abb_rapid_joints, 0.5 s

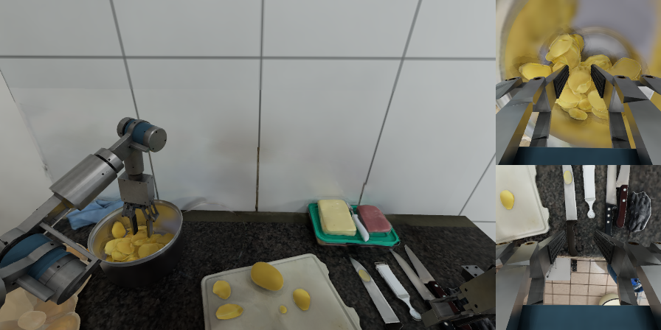R joints 158 -50 -100 -125 95 149 67, 289 -388 140, 26 0 -97, 0 -100 1, 52. L joints -153 -94 123 -53 -21 113 -22, 602 333 75, 1 13 -99, -10 -99 -13, 39. Torso joints 62. Base. Camera 43 4 641, 87 -2 -50, -2 -100 0
T_ROB_R: MoveAbsJ [158.2,-50.0,-100.1,-125.4,94.6,148.7,67.0], vmax, fine, tool0;
T_ROB_R: g_MoveTo 52.2;
T_ROB_L: MoveAbsJ [-152.8,-94.0,123.0,-53.1,-21.5,112.7,-21.5], vmax, fine, tool0;
T_ROB_L: g_MoveTo 39.5;
Set_torso [62.3];
Set_base [0.0,0.0,0.0];

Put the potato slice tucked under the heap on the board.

T_ROB_R: g_MoveTo 54.0;
T_ROB_L: MoveAbsJ [-156.5,-94.4,122.6,-51.2,-22.3,114.5,-21.0], vmax, fine, tool0;
T_ROB_L: g_MoveTo 24.6;
